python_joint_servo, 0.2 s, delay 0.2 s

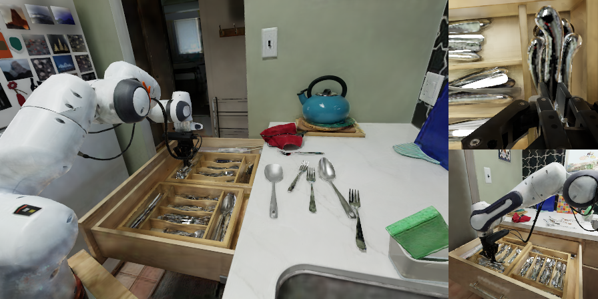R joints 22 52 1 -68 -1 112 7, 656 281 -117, -16 -6 -99, -27 96 -1, 16. Camera 6 -451 398, 72 55 -43, 57 -82 -8
arm.servo_j([0.386, 0.915, 0.026, -1.190, -0.014, 1.951, 0.125])
arm.gripper.move(0.016)

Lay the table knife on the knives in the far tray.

arm.servo_j([0.381, 0.924, 0.036, -1.181, -0.008, 1.968, 0.122])
arm.gripper.move(0.031)
